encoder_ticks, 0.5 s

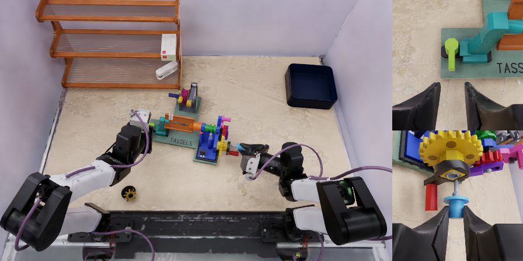R joints 9 74 5 48 -47 -66, 264 -158 78, 50 82 -26, 66 -17 73, 17. L joints -28 73 23 20 -13 -8, 312 180 73, 84 -19 -50, -21 -98 1, 32. Camera -154 12 966, 48 -1 -88, 0 -100 1
2153,2892,2104,2591,1513,1298,17,1734,2875,2304,2271,1895,1959,32

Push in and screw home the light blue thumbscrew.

2125,2843,2115,2486,1448,1253,1,1734,2875,2304,2271,1895,1959,32
